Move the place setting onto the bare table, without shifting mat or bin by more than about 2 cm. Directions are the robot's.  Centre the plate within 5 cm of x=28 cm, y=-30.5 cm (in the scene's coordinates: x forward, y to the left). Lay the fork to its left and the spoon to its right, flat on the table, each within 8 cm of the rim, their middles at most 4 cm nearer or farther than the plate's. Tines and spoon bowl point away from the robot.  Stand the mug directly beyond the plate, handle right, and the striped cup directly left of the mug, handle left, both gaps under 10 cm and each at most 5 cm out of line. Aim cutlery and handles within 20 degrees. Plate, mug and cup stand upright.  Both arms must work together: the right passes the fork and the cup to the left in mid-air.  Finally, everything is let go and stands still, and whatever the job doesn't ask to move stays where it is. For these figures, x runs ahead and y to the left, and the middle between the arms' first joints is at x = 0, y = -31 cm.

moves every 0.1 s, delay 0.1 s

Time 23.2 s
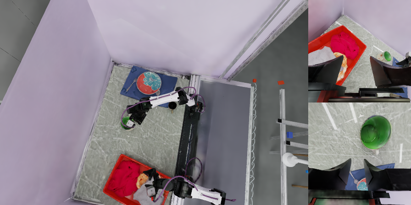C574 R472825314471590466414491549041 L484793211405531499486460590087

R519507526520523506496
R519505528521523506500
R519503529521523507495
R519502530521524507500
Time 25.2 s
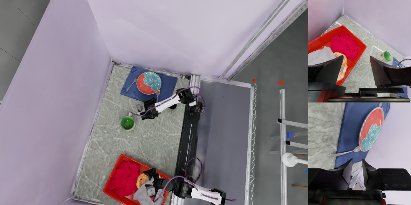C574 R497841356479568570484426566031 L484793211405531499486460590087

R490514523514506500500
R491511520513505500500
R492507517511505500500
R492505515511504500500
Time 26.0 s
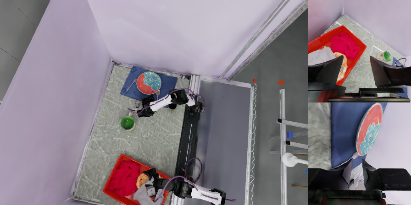C574 R494848364485560579491420559031 L484793211405531499486460590087

R493502510509502500500
R495500508508501500500
R495499506508500499500
R496499506507500499500
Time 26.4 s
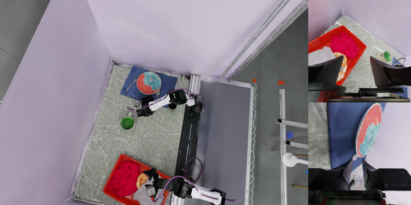C574 R493849365486559580493419558031 L484793211405531499486460590087

R496499506507500498500
R497499506507500498500
R497499505506500498500
R499498504505500498500
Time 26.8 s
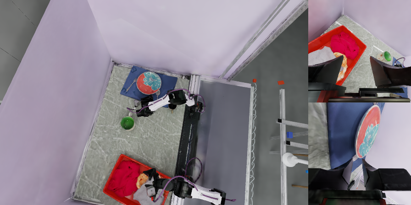C574 R492850366486556581493417556031 L484793211405531499486460590087

R501497503503500499500
R502497502
R502498501
R502499500
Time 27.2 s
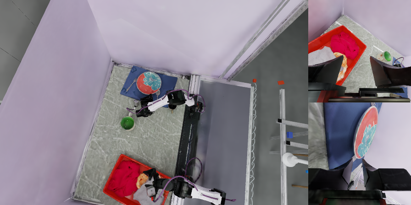C574 R492849367486553583492415553031 L484793211405531499486460590087

hold
hold
hold
hold
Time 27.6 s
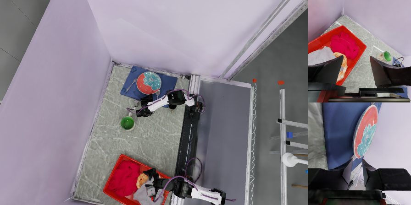C574 R492849367487553584492415552031 L484793211405531499486460590087

R500504505
R500507511
R500513519
R500517524
R498517523
R493515520
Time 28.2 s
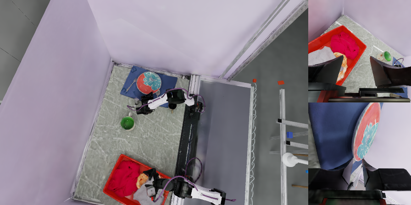C574 R494853373489553584492415553031 L484793211405531499486460590087

R491512516500497502500
R491511514500497502500
R493510511500497501500
R495509510
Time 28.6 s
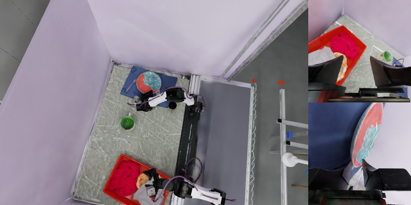C574 R493856378489554584492416553031 L484793211405531499486460590087

R496507507
R497506505
R498505504
R499504503
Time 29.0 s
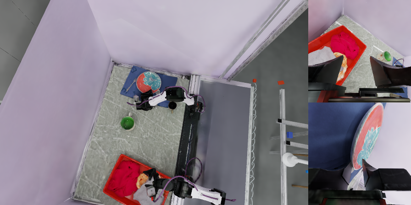C574 R491857379487554583492416553031 L484793211405531499486460590087

R500505503
R501505503
R501504503501500499469
R501503501501500500469
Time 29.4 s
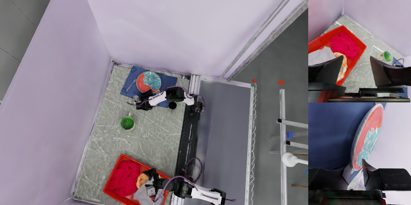C574 R491858380487554583492416553026 L484793211405531499486460590087

R501501500501500500478
R500497500501500500492
R500495500502500500492
R500495500502500500492
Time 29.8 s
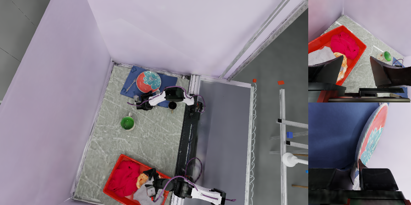C574 R492860380487555583492416554008 L484793211405531499486460590087

R500495500
R500495500
R500495500
R499495500
R499489500
R500483500
R500473500
R499463500
R497455500501500503492
R495448499501500506492
